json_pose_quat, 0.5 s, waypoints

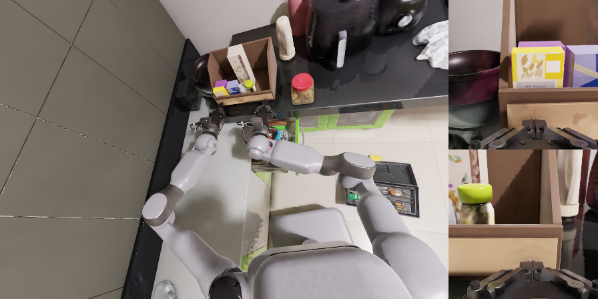R 739 -6 31, 93 -27 -25, -28 -96 1, 0. L 809 222 38, 91 -27 -31, -29 -96 0, 0. Camera 149 -43 848, 41 31 -86, -13 -91 -39
{"right": {"position": [0.739, -0.006, 0.031], "rotation": [0.091, 0.783, -0.109, 0.606], "gripper": 0.000}, "left": {"position": [0.809, 0.222, 0.038], "rotation": [0.087, 0.801, -0.117, 0.580], "gripper": 0.000}}

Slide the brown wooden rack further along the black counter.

{"right": {"position": [0.788, -0.020, 0.037], "rotation": [0.089, 0.780, -0.112, 0.609]}, "left": {"position": [0.856, 0.211, 0.039], "rotation": [0.084, 0.801, -0.117, 0.581]}}
